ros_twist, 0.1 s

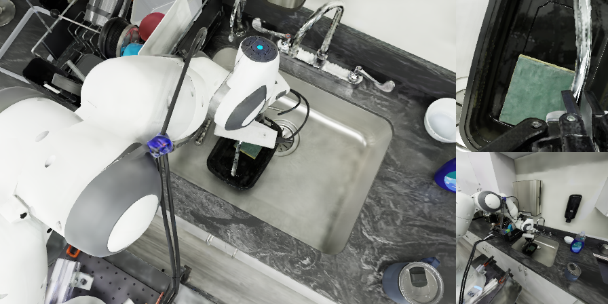R 584 -90 -11, -13 -2 -99, -25 97 1, 9. Camera 255 -222 943, 26 15 -95, 48 -88 0

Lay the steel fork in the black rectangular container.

twist: {linear: {x: 0.006, y: -0.004, z: -0.123}, angular: {x: 0.04, y: 0.02, z: 0.00}}
gripper: {position: 0.000}
